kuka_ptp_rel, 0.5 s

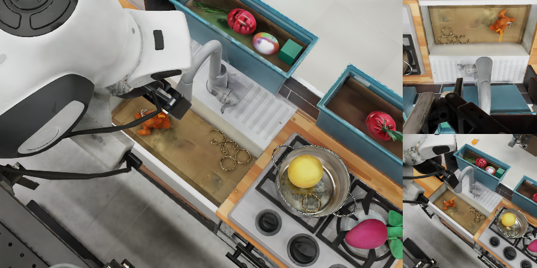R joints 7 22 -6 -131 9 167 -10, 593 5 372, 24 1 -97, -5 100 0, 81. Camera 444 -221 984, 23 20 -95, 66 -75 0

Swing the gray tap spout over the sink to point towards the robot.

PTP_REL {A1 0.02, A2 0.05, A3 -0.01, A4 0.07, A5 -0.01, A6 -0.03, A7 0.02}
GRIP(80.1)
